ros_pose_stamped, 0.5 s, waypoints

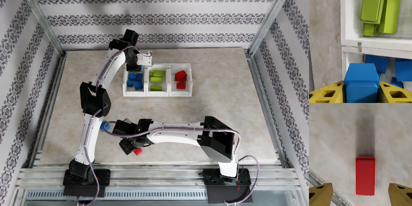R 137 105 76, 19 25 -95, 65 -76 -8, 59. L 531 91 129, 35 -24 -90, -93 -1 -36, 31. Camera -163 -1 960, 49 1 -87, 0 -100 -1
right_pose: {position: {x: 0.1371, y: 0.1050, z: 0.0763}, orientation: {x: -0.928, y: -0.336, z: -0.132, w: 0.089}}
right_gripper: {position: 0.0590}
left_pose: {position: {x: 0.5312, y: 0.0912, z: 0.1293}, orientation: {x: -0.677, y: 0.702, z: -0.216, w: 0.043}}
left_gripper: {position: 0.0308}

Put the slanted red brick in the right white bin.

right_pose: {position: {x: 0.1347, y: 0.0962, z: 0.0181}, orientation: {x: -0.935, y: -0.342, z: -0.089, w: 0.033}}
right_gripper: {position: 0.0603}
left_pose: {position: {x: 0.5281, y: 0.0919, z: 0.0677}, orientation: {x: -0.690, y: 0.704, z: -0.163, w: 0.021}}
left_gripper: {position: 0.0000}
